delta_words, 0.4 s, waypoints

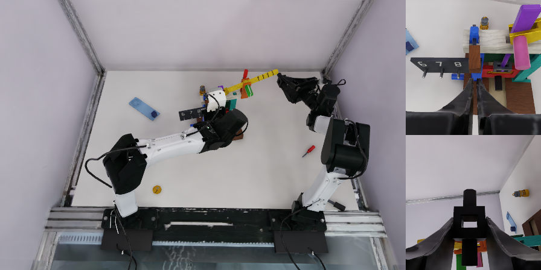R 318 770 675, -44 8 89, -2 100 -9, 34. L 18 771 534, -22 27 94, 97 0 23, 0. Camera 990, -1 87 49, 100 1 0

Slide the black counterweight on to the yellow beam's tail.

R left 4 up 33 near 7 tipaway 5 ccw 1 tipright 1 close 34 L right 1 tipaway 0
